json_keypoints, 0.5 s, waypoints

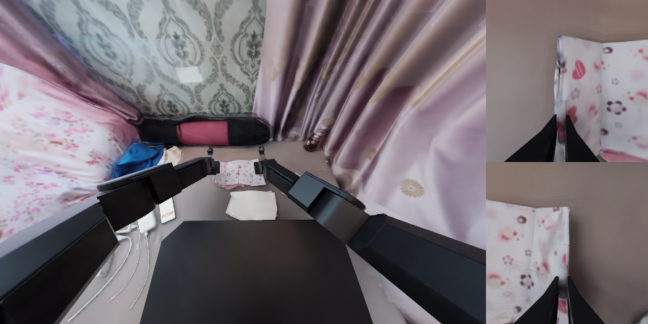R 609 -73 67, 43 9 -90, 16 -99 -2, 8. L 595 197 67, 28 -3 -96, 1 -100 4, 8. Base. Camera 221 24 757, 53 1 -85, -1 -100 -1
{"right": {"points": [557.6, -83.7, 174.7, 607.1, -59.3, 67.2, 611.7, -87.3, 66.7]}, "left": {"points": [561.5, 200.9, 182.1, 595.3, 182.7, 67.6, 595.0, 211.1, 66.5]}, "base": [0.0, 0.0, 0.000]}

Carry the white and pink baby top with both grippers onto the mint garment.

{"right": {"points": [547.4, -107.8, 260.5, 595.8, -93.7, 151.2, 597.0, -113.7, 151.0]}, "left": {"points": [572.7, 173.0, 266.8, 611.6, 158.8, 153.7, 613.6, 178.7, 153.6]}, "base": [0.0, 0.1, 0.002]}
